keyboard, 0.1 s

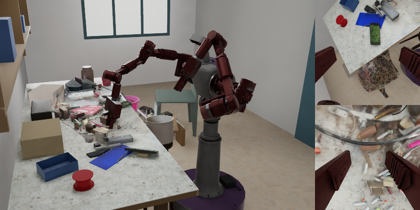R -292 749 1696, -21 97 -11, -45 0 89, 49. L 102 431 1421, -54 83 -17, 22 34 91, 92. Camera 790, 0 34 94, 100 0 0

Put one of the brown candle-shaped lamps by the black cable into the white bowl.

R> d2 f1
